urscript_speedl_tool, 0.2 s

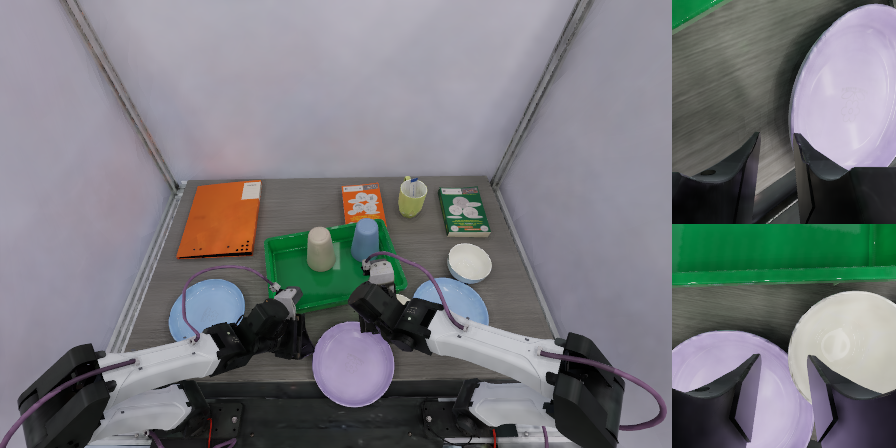R 77 780 338, -14 73 66, 98 2 18, 38. L -86 839 282, 57 72 39, 82 -49 -30, 23. Camera 882, -1 78 62, 100 2 0

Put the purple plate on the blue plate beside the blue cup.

speedl(in_tool([0.000, 0.000, 0.000, 0.00, 0.00, 0.00]), a=5) # right
rq_move(145) # right
speedl(in_tool([-0.014, 0.003, 0.027, 0.05, -0.09, 0.02]), a=5) # left
rq_move(185) # left
